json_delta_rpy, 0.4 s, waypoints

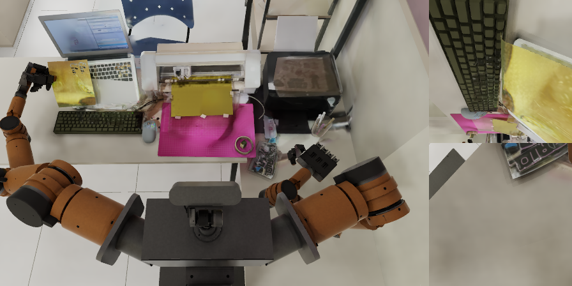R 281 -407 125, 5 35 -94, -7 94 34, 86, tips -96 -67 155, -129 -155 153, -105 -176 150, -37 -90 43, -19 -109 34. L 673 723 244, 13 -86 -49, 74 42 -54, 0, tips -101 88 133, -83 94 132, -44 79 106, -37 91 43, -18 109 35. Camera -223 -21 1391, 43 0 -90, -1 -100 -1

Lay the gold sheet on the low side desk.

{"right": {"position": {"x": 94.8, "y": 73.3, "z": 56.0}, "rotation": {"roll": -0.1, "pitch": -14.8, "yaw": 8.4}, "thumb": {"thumb_x": -0.3, "thumb_y": -0.1, "thumb_z": -0.1}, "index": {"index_x": 0.1, "index_y": 0.2, "index_z": 0.1}, "ring": {"ring_x": -0.4, "ring_y": -0.3, "ring_z": -0.7}, "little": {"little_x": -0.1, "little_y": -0.1, "little_z": -0.1}}, "left": {"position": {"x": 5.9, "y": -113.5, "z": 68.9}, "rotation": {"roll": 1.8, "pitch": -17.3, "yaw": -19.2}, "thumb": {"thumb_x": 0.3, "thumb_y": -0.1, "thumb_z": 0.2}, "index": {"index_x": -0.7, "index_y": 0.7, "index_z": -0.6}, "middle": {"middle_x": -0.3, "middle_y": 0.3, "middle_z": -0.1}, "ring": {"ring_x": 0.2, "ring_y": -0.1, "ring_z": 0.4}, "little": {"little_x": 0.0, "little_y": 0.2, "little_z": 0.4}}}
